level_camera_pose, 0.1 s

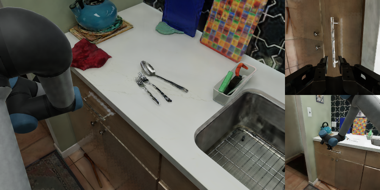R -287 759 717, 49 76 42, 59 -65 48, 23. Camera 716, 0 70 71, 100 0 0
R428690429549576542559435548023

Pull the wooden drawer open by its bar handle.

R427694432550574544555433550023
